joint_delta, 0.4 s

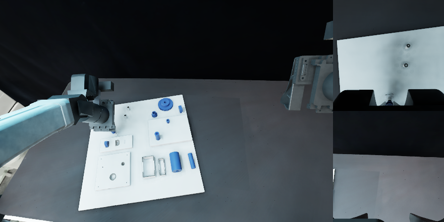R joints 0 73 72 -41 0 0, 342 -253 233, 74 -1 -67, -1 -100 0, 73. L joints 4 98 60 -26 0 0, 356 276 43, 45 4 -89, 7 -100 -1, 11. Camera 90 9 561, 56 12 -82, 7 -99 -9

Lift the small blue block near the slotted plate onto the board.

L499527513499500499489
